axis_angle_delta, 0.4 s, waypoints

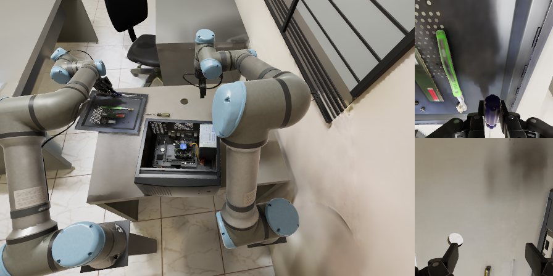R 661 -123 201, 0 0 -100, -100 0 0, 87. L 802 377 63, -9 -55 -83, 99 -16 0, 21. Camera -59 -14 980, 48 -12 -87, -13 -99 6

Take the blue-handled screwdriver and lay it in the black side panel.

right position: 0.0 0.0 0.0; rotation: 0.36 0.88 -0.30 0.3; gripper: 8.7
left position: -0.6 4.5 -0.8; rotation: -0.83 0.23 -0.51 0.5; gripper: 0.0
